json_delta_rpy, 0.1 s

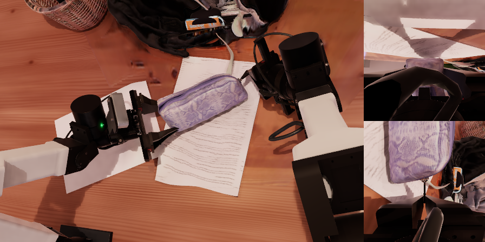R 412 -86 47, 41 70 -58, 64 22 73, 2. L 316 84 48, 32 -84 -43, 93 38 -4, 54. Camera 150 -250 744, 20 40 -89, 9 -92 -39

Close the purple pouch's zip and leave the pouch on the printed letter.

{"right": {"position": {"x": 1.1, "y": 0.3, "z": 0.3}, "rotation": {"roll": -0.6, "pitch": -0.2, "yaw": 0.3}, "grip": 0.00}, "left": {"position": {"x": 0.6, "y": 0.5, "z": -2.1}, "rotation": {"roll": -0.6, "pitch": -0.1, "yaw": 0.1}, "grip": 0.14}}
